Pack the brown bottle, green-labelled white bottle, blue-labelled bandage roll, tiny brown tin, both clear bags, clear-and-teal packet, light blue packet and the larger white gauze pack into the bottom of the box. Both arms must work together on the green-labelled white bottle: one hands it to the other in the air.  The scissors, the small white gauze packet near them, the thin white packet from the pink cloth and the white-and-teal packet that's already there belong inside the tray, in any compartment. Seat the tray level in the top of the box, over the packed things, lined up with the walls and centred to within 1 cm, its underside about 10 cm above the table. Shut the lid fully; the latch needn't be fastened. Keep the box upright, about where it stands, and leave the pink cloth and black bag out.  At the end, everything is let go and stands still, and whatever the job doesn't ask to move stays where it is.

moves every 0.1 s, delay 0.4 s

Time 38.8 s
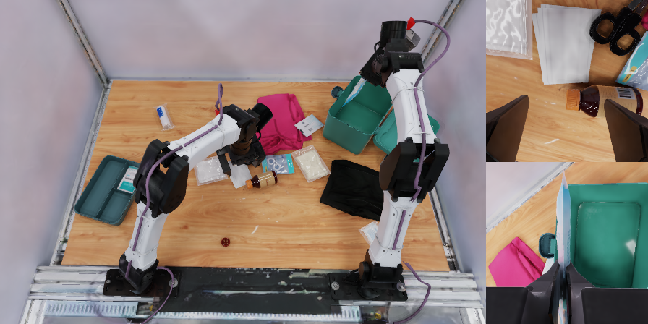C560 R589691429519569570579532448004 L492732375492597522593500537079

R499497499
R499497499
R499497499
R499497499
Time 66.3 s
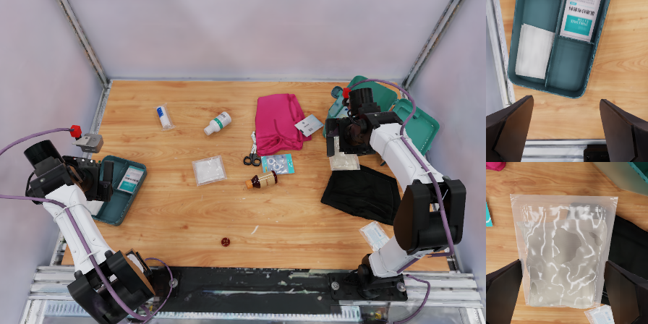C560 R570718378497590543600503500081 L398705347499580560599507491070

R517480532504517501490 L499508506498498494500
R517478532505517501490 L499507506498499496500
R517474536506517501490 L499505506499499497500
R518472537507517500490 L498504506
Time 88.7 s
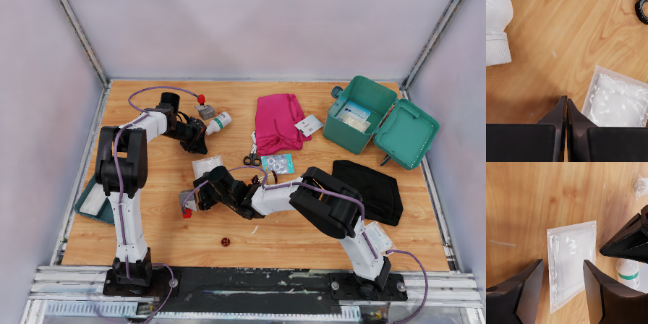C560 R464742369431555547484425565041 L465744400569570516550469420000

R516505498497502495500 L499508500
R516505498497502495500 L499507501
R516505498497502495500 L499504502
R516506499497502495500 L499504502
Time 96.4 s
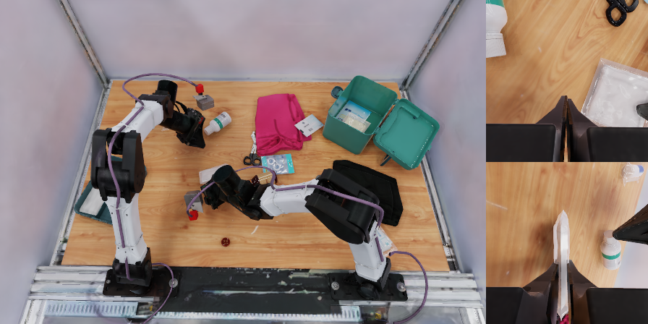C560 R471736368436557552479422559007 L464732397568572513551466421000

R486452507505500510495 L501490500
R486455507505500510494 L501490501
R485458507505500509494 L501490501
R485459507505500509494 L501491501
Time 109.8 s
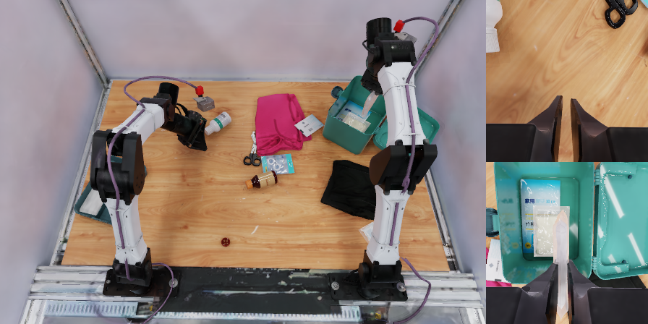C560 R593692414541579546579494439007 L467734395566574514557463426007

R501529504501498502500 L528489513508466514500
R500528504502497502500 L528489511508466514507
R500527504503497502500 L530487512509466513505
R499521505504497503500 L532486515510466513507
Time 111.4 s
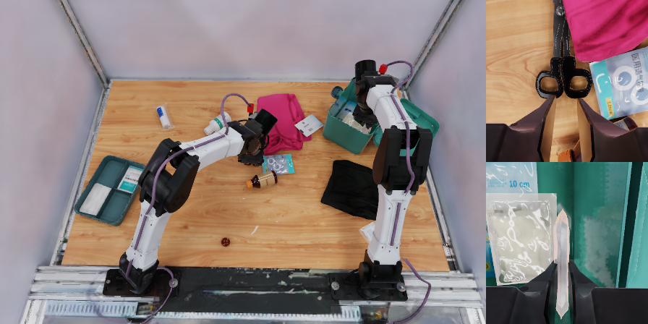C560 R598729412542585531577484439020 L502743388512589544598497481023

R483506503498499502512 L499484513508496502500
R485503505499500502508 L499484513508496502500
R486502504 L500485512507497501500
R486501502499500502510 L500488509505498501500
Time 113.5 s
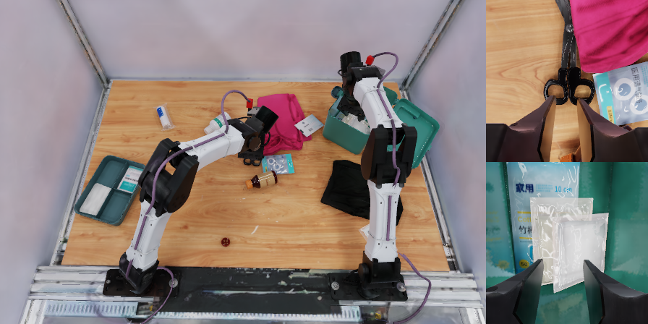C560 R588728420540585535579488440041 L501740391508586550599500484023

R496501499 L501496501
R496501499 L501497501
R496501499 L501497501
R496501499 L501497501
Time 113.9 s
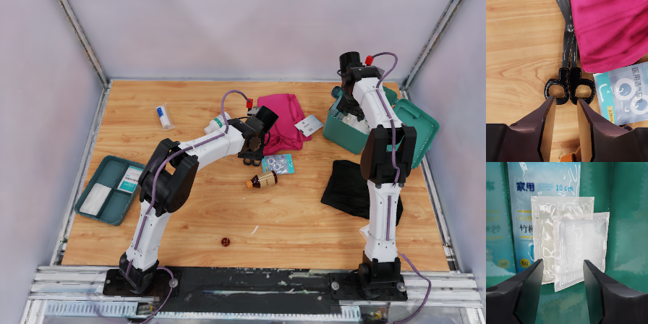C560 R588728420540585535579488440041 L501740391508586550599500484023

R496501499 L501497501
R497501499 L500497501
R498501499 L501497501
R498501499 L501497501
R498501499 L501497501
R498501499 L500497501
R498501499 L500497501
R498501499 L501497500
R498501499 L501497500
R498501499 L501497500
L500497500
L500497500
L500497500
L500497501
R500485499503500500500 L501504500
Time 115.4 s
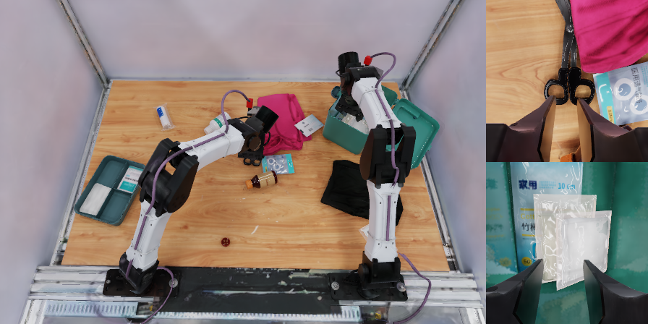C560 R587728420540585535579488440041 L501739392508586550599500484023

R501470499506500500500 L502510499
R501456499509500500500 L502516499
R501442497512499500500 L502521499
R501429495514498500500 L500527498
R501430494514498500500 L499529496
R501436487512496499500 L499526496
R502447480508494499500 L499524496
R503461471504490499540 L498524495
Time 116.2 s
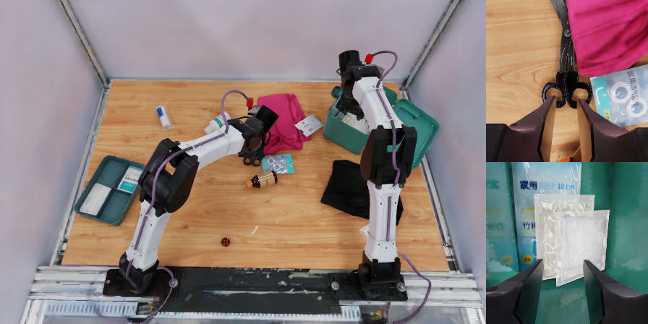C560 R587724420540584537579489440041 L502739392509585551599499484023

R503467468503487499540 L497524494
R502477462501484501534 L497524494498500502500
R500484461500481502507 L496525493497500502500
R500488474501484503500 L496524493497501502500
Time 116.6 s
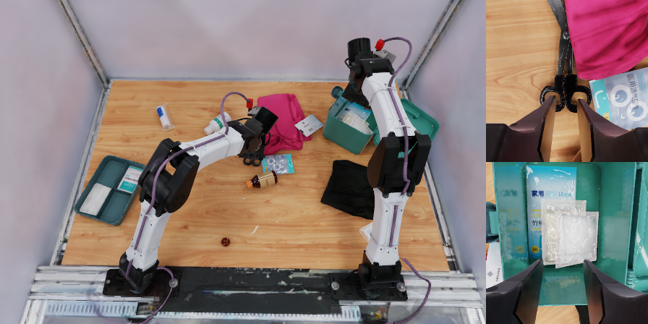C560 R587708417540579546580495440047 L502740393510585552599498484023

R502496475499484503500 L497522494497501502500
R501503475498483503500 L498521494498501502500
R500510468496482503500 L497521494497500502500
R500510464496481503500 L497521494497500502500
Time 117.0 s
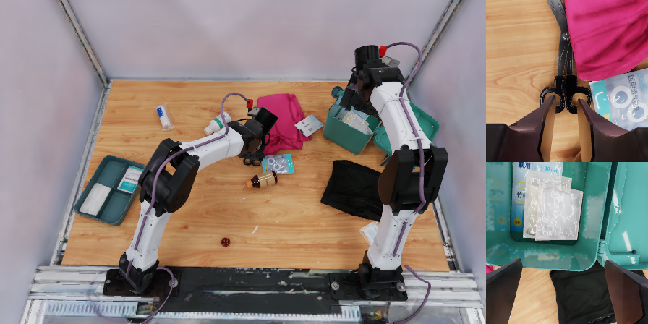C560 R587704402534582546587491451085 L502741393510584553599498484023

R500506465498480503500 L497521494497501503500
R499506466498480503500 L497521494497501502500
R499509465498480503500 L497521494497501502500
R499511465498480504500 L497521494497500502500
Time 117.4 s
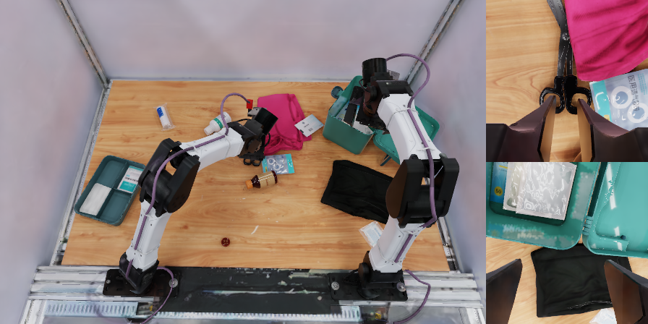C560 R588709393529586543591489460085 L502741393510584553599498484023

R499514464497479504500 L497521494497500502500
R499514464498479504500 L497521494497501502500
R499514464499479504500 L497521494497501502500
R498515464499479504500 L497521494497501502500
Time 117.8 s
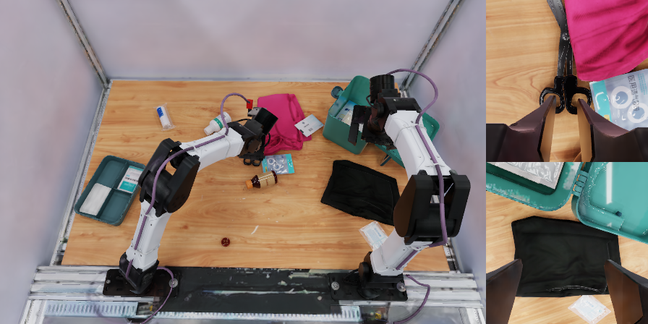C560 R589713380522589539596488474085 L502741393510584553599498484023

R498516464499479505500 L497521494497500502500
R498516465500479505500 L497521494497500502500
R498518464500479505500 L497520494497500502500
R497519463500479505500 L498519495498501502500
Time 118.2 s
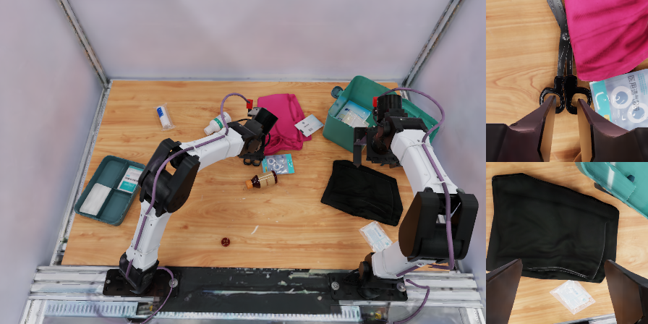C560 R590719367515593535599488490085 L502741393510584553599498484023

R497519463501478505500 L498519495497501502500
R496520463501478506500 L498518495497500502500
R495514476502482506500 L498518495497500502500
R495514477502482506500 L498518495497500502500
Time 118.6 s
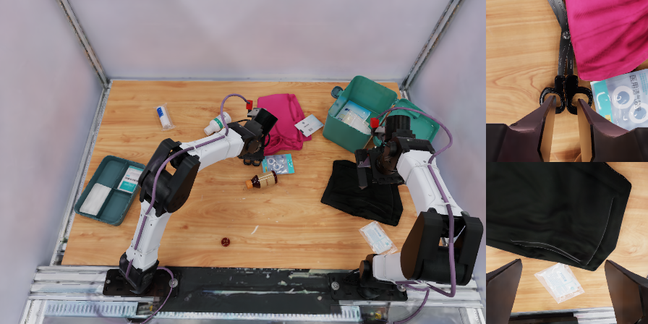C560 R592725352507595530599491506085 L502742393510584553599498484023

R494516473501481506500 L498517495497501502500
R494521464500481506500 L498518495497501502500
R493517471500484506500 L498518495497500502500
R491514475500484506500 L498518495497500502500
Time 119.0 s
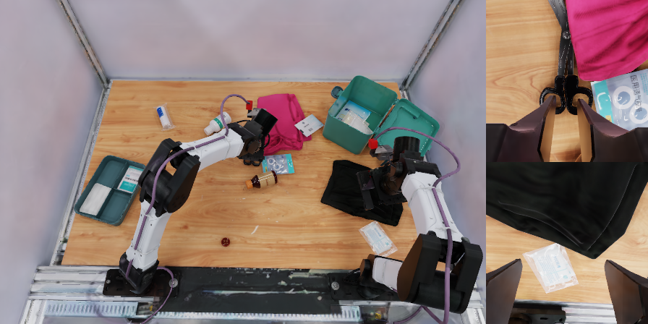C560 R593729342502596529598492518085 L502742393510584553599498484023

R491513479500485507500 L498518495497500502500
R490515477499486507500 L498517495497501502500
R490513479500488507500 L498518495497501502500
R489511483500488507500 L498517495497500502500
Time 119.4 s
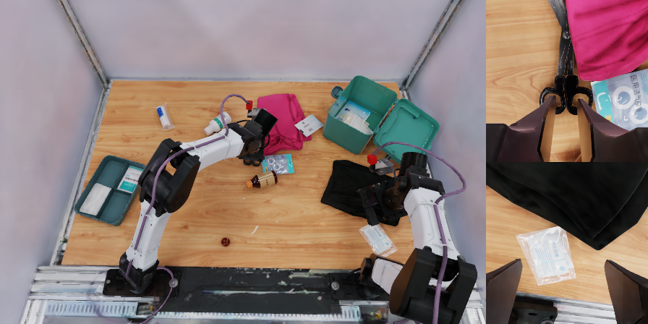C560 R594733334498596528596494528085 L502742393510584553599498484023

R489510485501490507500 L498515495498500502500
R488510487501491507500 L498514496
R488510487501491507500 L498514496
R488509488501492507500 L498514496
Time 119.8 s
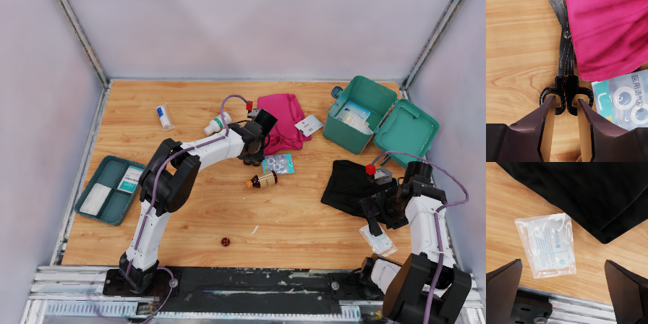C560 R595736328495597525593495536085 L502743393510585552599498484023

R488509488501492507500 L498514496
R487508491501493507500 L498514496
R487507493501494507500 L498513496
R487506496501495507500 L498512496
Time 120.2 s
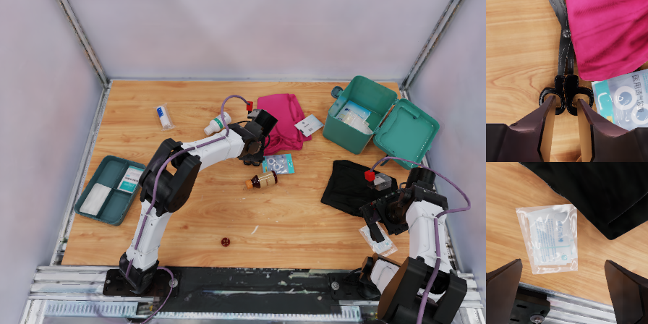C560 R595737325493597524591496540085 L502743392510585552599498484023

R487506496501496507500 L498508498
R487506497501496507500 L498508498
R487506497501497507500 L498508498
R487506497501497507500 L498508498
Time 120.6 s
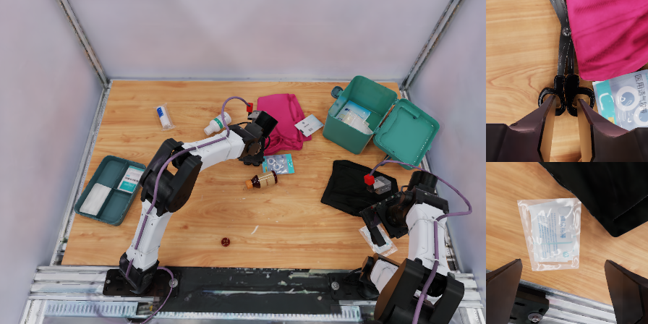C560 R595738323493597524590496543085 L502744392510585552599499484023

R487506497501497507500 L498508498
R487506497501497507500 L498508497
R487506497501497507500 L498508497
R489505497501497506500 L498508497
R492503499502497505500 L498508497
R495500500502498503500 L497508497
R497500501 L497508497
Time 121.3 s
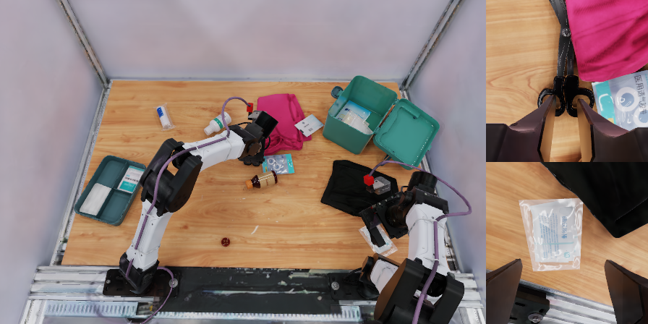C560 R594739323490597523590498544085 L502744392510585552599499484023

R498500500 L498508497
R498500500 L498508497
R498500500 L497508497
R498500500 L497508497
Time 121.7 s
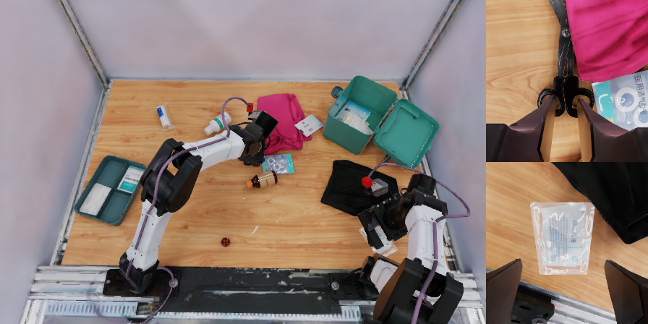C560 R593739322487596524589501546085 L502744392510585552599499484023

L498507497
L497508497
R498500499 L497508497
L497508497
L497508497
L497508497
L497508497
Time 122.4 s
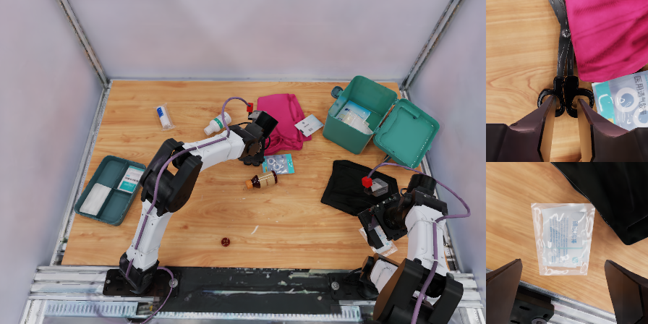C560 R593739322487596524589501546085 L502744392510585553599499484023

L498507497
L498507497
L498507497
R501508501 L493507494
R501515502 L489508491
R502520503500501500500 L485508487
R504520507 L482508483496501502500
R505516510503501498500 L479509480495501503500
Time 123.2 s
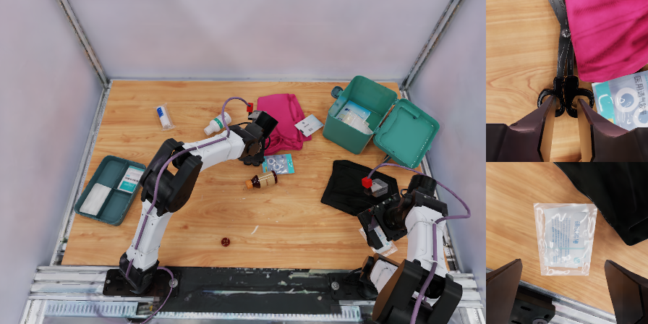C560 R592739322486596524589502546085 L502744392510584553599499484023

R506513511504501497500 L475509477493501504500
R506510511504501497500 L471510474492501505500
R505509510503501498500 L469510473491501506500
R505508509503501498500 L468510473491501507500
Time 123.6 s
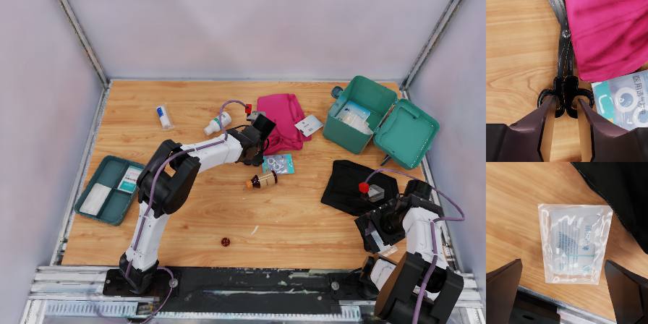C560 R591745320484596521589505546085 L502744392512582556599496484023

R504507507 L468510473490501507500
R503505506 L469510474490501507500
R502504505 L474503480493501504500
R502504504 L477503482493501504500
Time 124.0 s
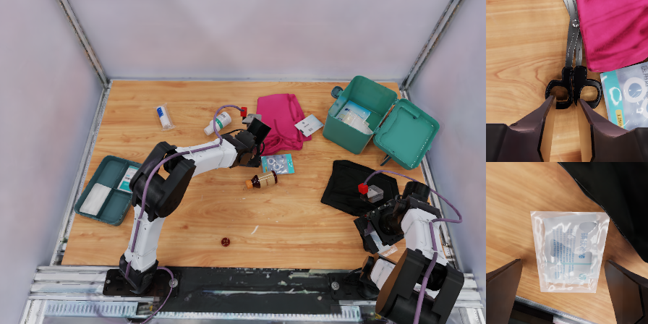C560 R592747321485596523589503546085 L499744390513581558599495485023

R502504504 L481503484493502504500
R502504504501501499460 L485503486493502504500
R502504504501501499460 L486503487493502504500
R501504502500501500460 L486503487493502504500
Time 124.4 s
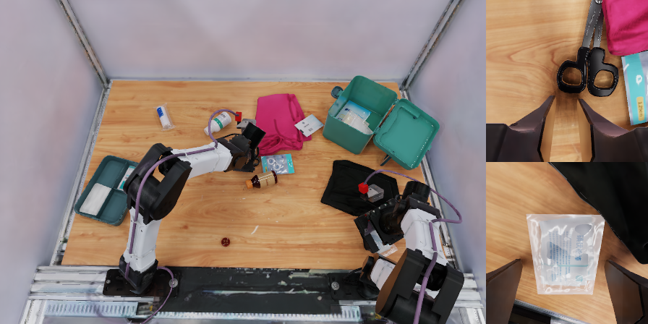C560 R592747322486596524589502546085 L494746386511582556599497485023

R500505501499501500460 L486503487493502504500
R500505501499501500460 L486503487493502504500
R500504501499501500460 L486503487493502504500
R501504501 L486501487493502504500
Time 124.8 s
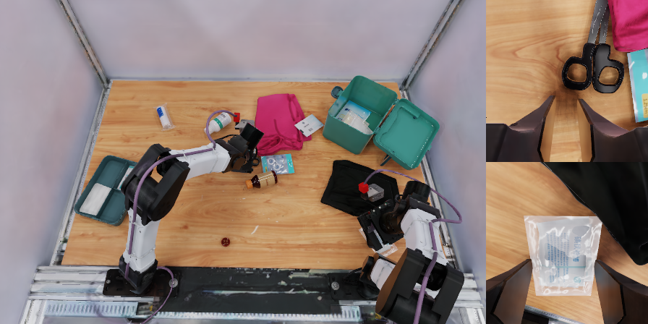C560 R592747323486596525589501546064 L493746386511582556599497485023

R501504501 L486498487493501504500
R501503502 L487486488493501504500
R501503502 L488473489494501504500
R501503502 L493467500493501503500
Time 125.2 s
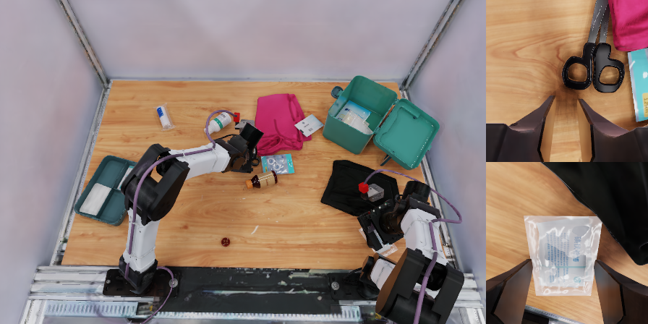C560 R592747323486596525589501546064 L493746386511582556599497485023

R501503502 L501462513494501501500
R501503502 L510463531495501499508
R501503502 L514473537495502498508
R501503502 L511488531492502500505
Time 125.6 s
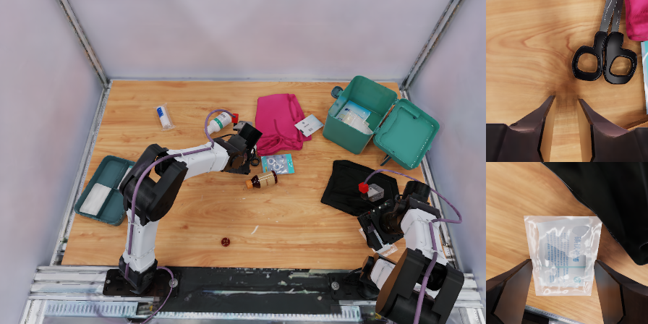C560 R592747323486596525589501546064 L490746383507586551599501485023

R501503502 L506495515492503500500
R501503502 L506492512494503500505
R501503502 L507486512496503498505
R501503502 L510482518498502497500
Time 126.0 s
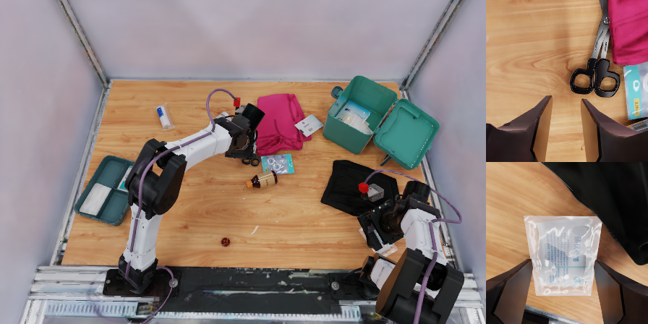C560 R592747323486596525589501546064 L492738392506588548599500486031

R501503502 L509483518499502497500
R501503502 L507485515498502498500
R501503502 L507486512498502498500
R501503502 L507485513499502497500
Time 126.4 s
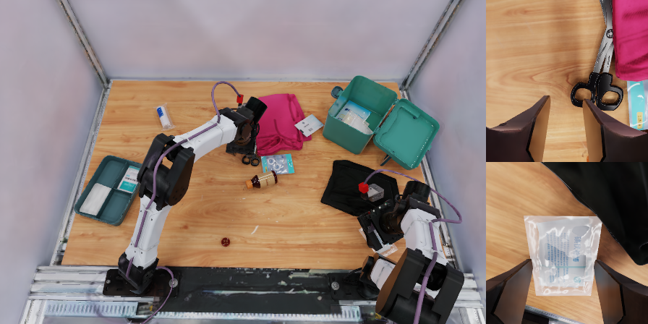C560 R592747323486596525589501546064 L493740395504591541599502485035

R501503502 L507485512499501497500
R501503502 L506484511500501497500
R501503502 L505484510501501497500
R501503502 L504485506501501497500
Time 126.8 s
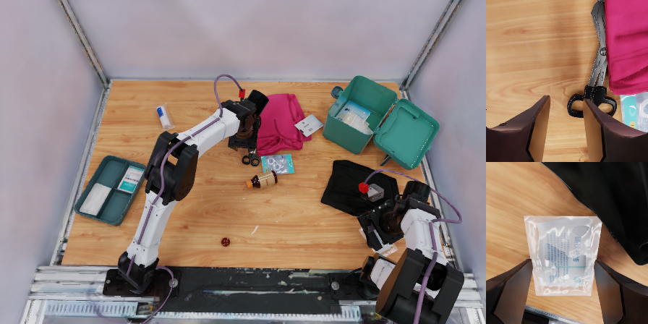C560 R592747323486596525589501546064 L495740399504593538599502485035

R501503502 L505485505501502497500
R501503502 L505484507502502497500
R501503502 L506484508502501496500
R501503502 L506484508503501496500
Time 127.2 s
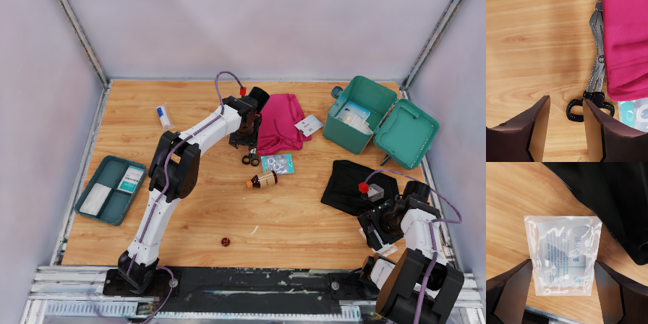C560 R592747323486596525589501546064 L495740401503593536599502485035

R501503502 L506484508503501496500
R501503502 L506484508503501496500
R501503502 L506484508503501496500
R501503502 L506484508503501496500
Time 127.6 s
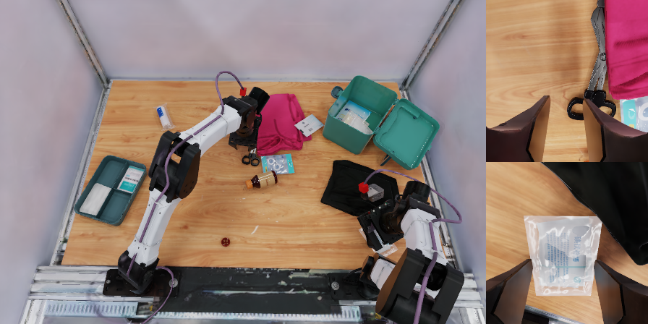C560 R592747323486596525589501546064 L494740400503594535599502485035

R501503502 L506484508503501496500
R501503502 L506484508503501496500
R501503502 L505485507503501497500
R501503502 L503488505502501497500
R501503502 L501493502
R501503502 L501495500
R501503502 L501495500
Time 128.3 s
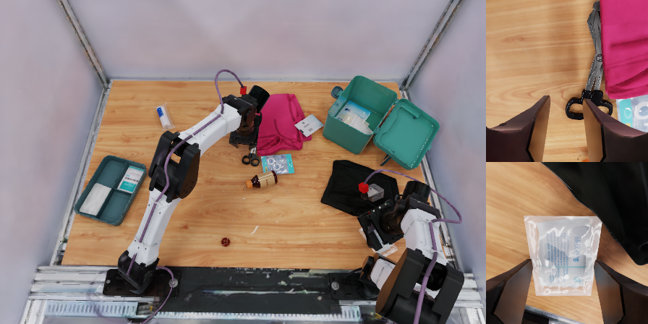C560 R592747323486596525589501546064 L496738402505593537599501484035

R501503502 L501495500
R501503502 L501495500
R501503502 L501495500
R501503502 L501495500
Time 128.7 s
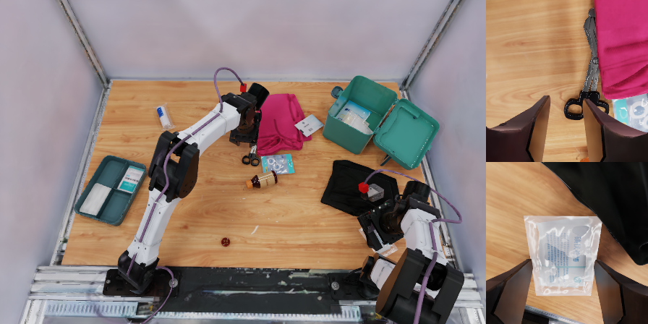C560 R592747323486596525589501546064 L496738402506593537599500484035

R501503502 L501495500
R501503502 L500495500
R501503502 L500495500
R501503502 L500495500
R501503502 L500496500
R501503501 L500495501
R501503501 L500496500
R501503502 L500496500
R501504501 L500496500
R501504501 L500496500
R501503502 L500495500
R501503502 L500496500
R501503502 L500496500
R501503502 L500496500
R501488504501503500490 L504498490501501500522
R500474507501505500490 L508499480501503500522
R500464508501507500490 L511501474501505500516
R499456521502511500490 L514500474502505499516
R498455529504515500490 L518498477503505498515
R497463528502516500490 L515499483503504498510
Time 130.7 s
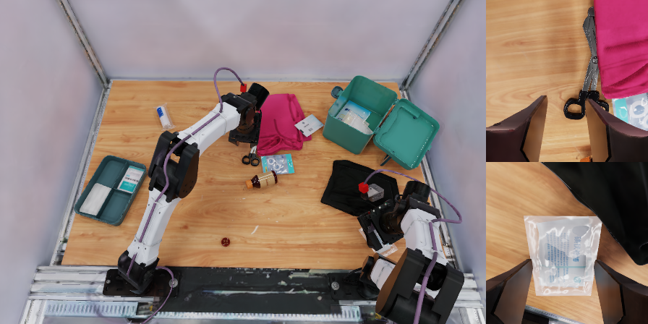C560 R592747322486596524589502546064 L495739401506593536599500484056

R498468530502520500490 L509499491503502498500
R499470534501523500490 L506499497503500498500
R500471536502523499490 L504498499
R502469541504524498490 L504498500
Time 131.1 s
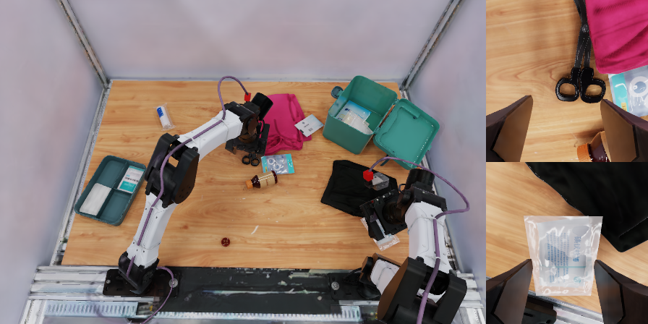C560 R591736328486595528591501540064 L498739393507594534598501478071

R503469543505525498490 L503497499
R503469543506524498490 L503498499
R503469547507524498490 L503500499
R503469549507524497490 L503503499
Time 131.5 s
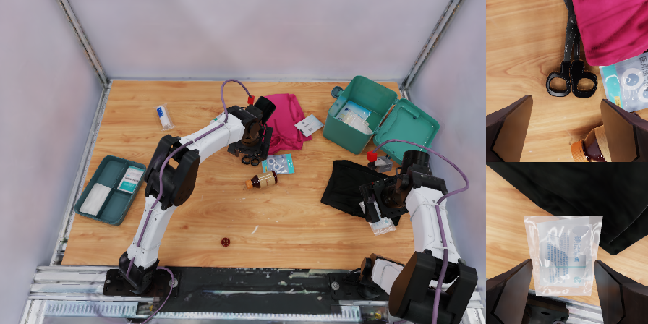C560 R589729336488595530596504527064 L499739391508593535597500477072

R504470550508523497490 L502505498
R505470552509522497490 L503510498
R505471552509522498490 L503514499
R505470554510521498490 L504515500
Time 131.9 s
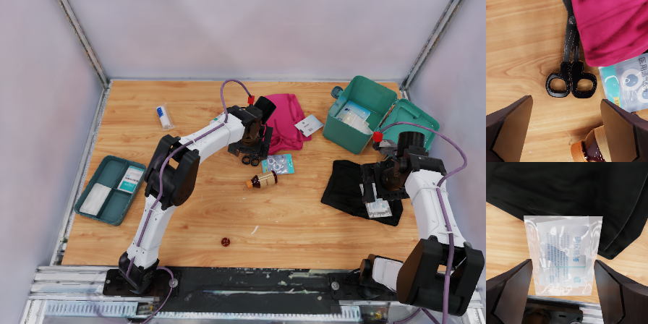C560 R588723346493594533599504509064 L500739391509593535597500477072

R505470557511520498490 L504516500
R505471556511519498490 L503518500
R505471557511519497490 L503519499
R505472559511519497490 L503520499
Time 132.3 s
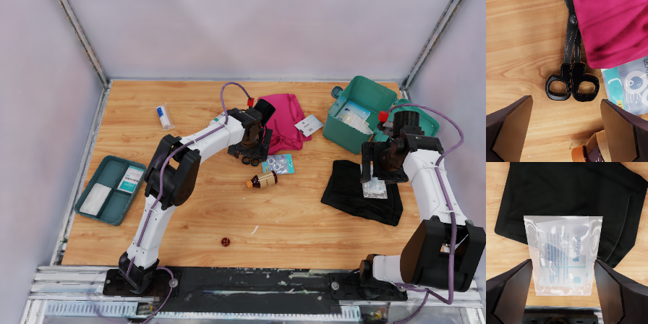C560 R587717358498593536600505493064 L499742391509593535597500477072

R504472559511519498490 L503521499
R505473557511519498490 L502523498
R505477542510515498490 L502522497
R505477541509515497490 L501522496
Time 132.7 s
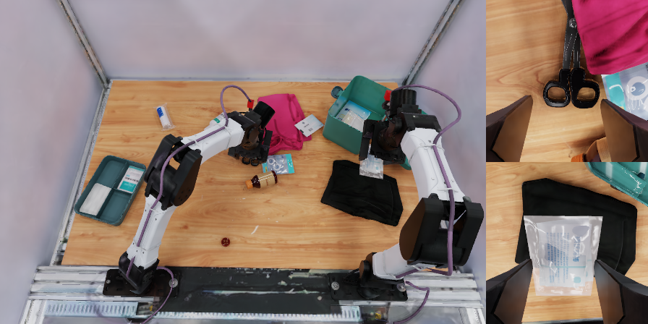C560 R587711371503591541598506480064 L500744391510592537597499477072

R504476543509515498490 L501520496
R504472553511517497490 L500520496
R504478543509514497490 L500520495498500502500
R504480539508515498490 L499520495498500502500
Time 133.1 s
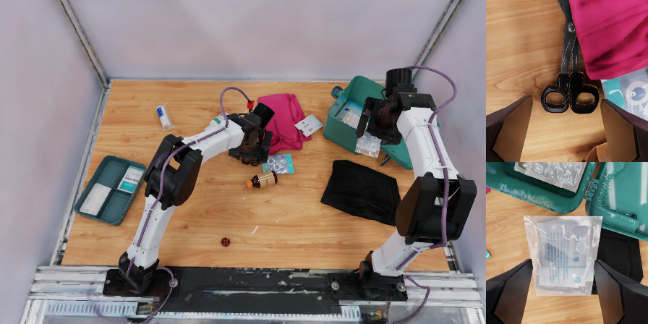C560 R587707385508589545594508468064 L500745392511592538597498477072

R505478541508515498490 L499520495498500502500
R505474547509516498490 L500520494498500502500
R504479549508517498490 L499517494498500502500
R503486545505517498490 L499513494498500502500
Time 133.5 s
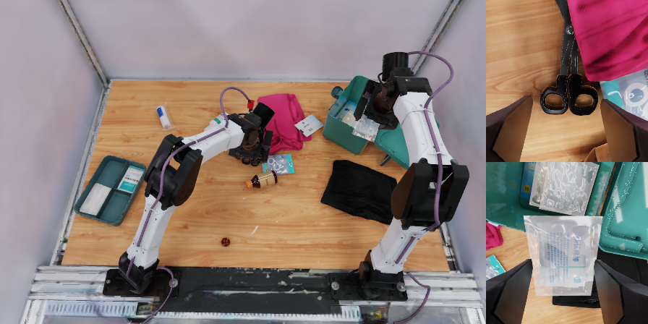C560 R587703396511587549591510460064 L500745392511592539597498477072

R503498534501516498490 L499510494498500502500
R504508524498514497490 L499507494498500502500
R504519510494511497490 L499507494498500502500
R504521505493509497490 L499507494498500502500
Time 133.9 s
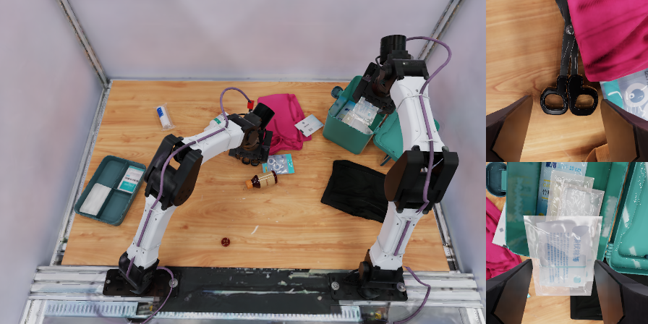C560 R588698409515584551586514452064 L500745392511592539597498477072

R504521504494508496490 L500507495498500502500
R503519505496507496490 L500507495
R504522506497506496490 L500506496
R503524508499505496490 L500506497
